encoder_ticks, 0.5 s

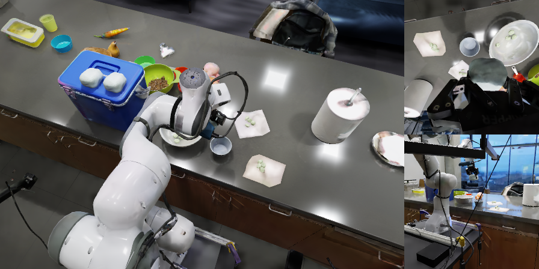R joints -2 -38 -2 -148 -5 128 10, 427 -46 284, 30 -7 -95, 21 98 -1, 65. Camera -138 -203 1141, 49 16 -86, 32 -95 0
2023,1614,2022,366,1993,3508,2160,65

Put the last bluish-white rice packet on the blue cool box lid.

2090,1660,2198,530,2052,3364,2343,26
